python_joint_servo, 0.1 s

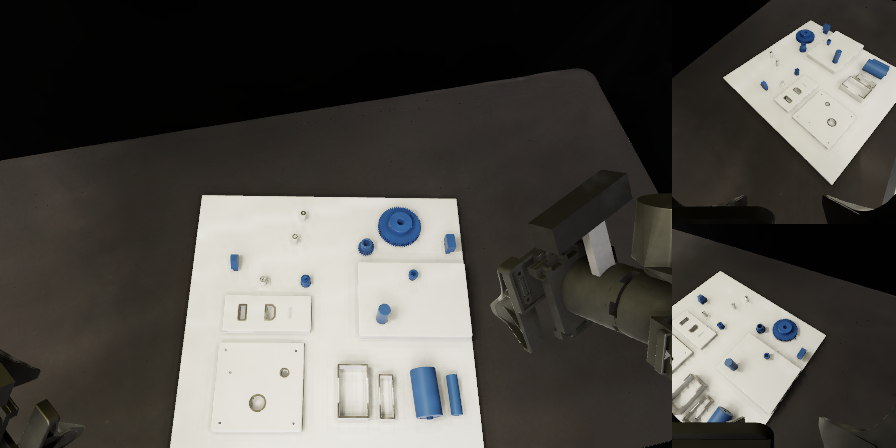R joints -9 66 56 -38 -22 -22, 296 -249 168, 67 27 -69, 37 -93 0, 74. L joints 18 85 73 -66 45 71, 298 252 170, 38 -62 -69, -86 -52 0, 74. Camera 141 20 744, 44 -14 -89, -25 -97 3
right.servo_j([-0.159, 1.152, 0.975, -0.667, -0.381, -0.392])
right.gripper.move(0.074)
left.servo_j([0.317, 1.476, 1.281, -1.148, 0.791, 1.247])
left.gripper.move(0.074)

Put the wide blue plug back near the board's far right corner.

finish()
